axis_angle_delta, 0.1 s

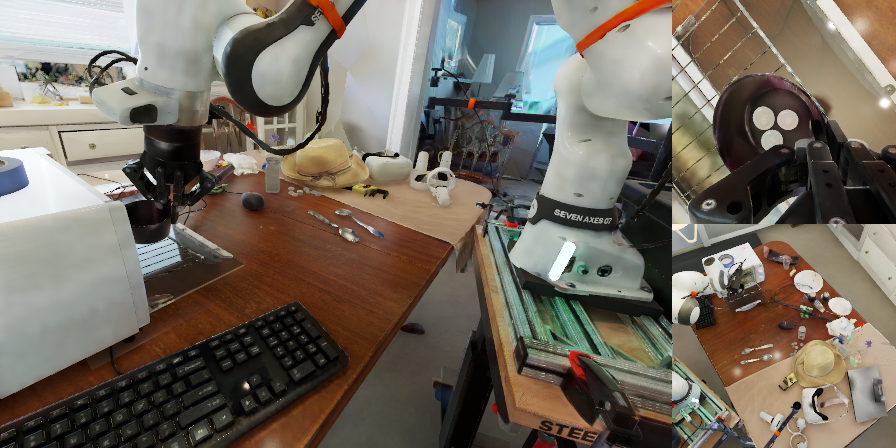R 644 258 125, 26 -6 -96, -86 -48 -20, 8. Camera 248 651 356, 25 -87 -42, -95 -31 8

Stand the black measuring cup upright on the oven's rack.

position: 2.1 0.6 -1.0; rotation: 0.65 -0.76 -0.02 1.7; gripper: 0.0
